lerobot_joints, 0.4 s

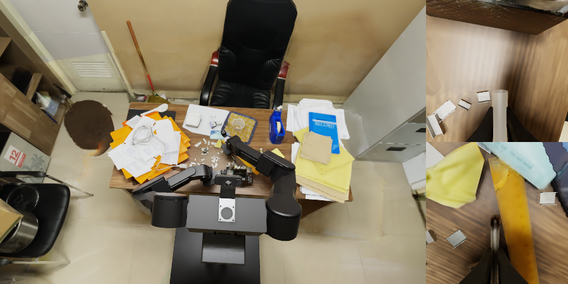R joints -46 14 74 -72 -53 -22 70, 473 -32 15, 15 9 -98, 54 -84 1, 6. L joints 19 -30 -58 104 32 -22 -72, 273 58 14, 6 -30 -95, -98 -21 0, 12. Camera -159 48 1349, 46 1 -89, 6 -100 2
{"right_j1.pos": -46.3, "right_j2.pos": 14.3, "right_j3.pos": 74.0, "right_j4.pos": -72.3, "right_j5.pos": -52.5, "right_j6.pos": -22.4, "right_j7.pos": 69.5, "right_grip.pos": 6, "left_j1.pos": 19.4, "left_j2.pos": -29.5, "left_j3.pos": -57.6, "left_j4.pos": 103.6, "left_j5.pos": 31.8, "left_j6.pos": -22.3, "left_j7.pos": -71.6, "left_grip.pos": 12}

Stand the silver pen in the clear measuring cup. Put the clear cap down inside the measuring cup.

{"right_j1.pos": -46.7, "right_j2.pos": 14.6, "right_j3.pos": 73.8, "right_j4.pos": -73.3, "right_j5.pos": -52.5, "right_j6.pos": -22.9, "right_j7.pos": 70.4, "right_grip.pos": 2, "left_j1.pos": 19.8, "left_j2.pos": -29.8, "left_j3.pos": -57.3, "left_j4.pos": 104.6, "left_j5.pos": 32.7, "left_j6.pos": -22.2, "left_j7.pos": -73.0, "left_grip.pos": 8}
